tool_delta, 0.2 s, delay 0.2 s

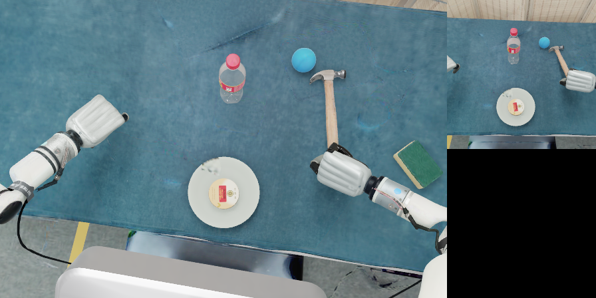R 263 1002 168, 13 95 30, -99 11 9, 27, tips -32 100 113, -52 125 135, -39 79 76, -54 83 61, -64 75 55. L -266 958 225, -2 100 2, 73 0 68, 41, tips -3 86 132, 13 123 148, 18 84 88, 28 75 78, 50 74 68. Camera 1107, 0 98 19, 100 0 0

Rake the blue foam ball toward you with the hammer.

R531496491497499492474i500500500m500500500r500500500 L500500500500500500505t500500500i500500500
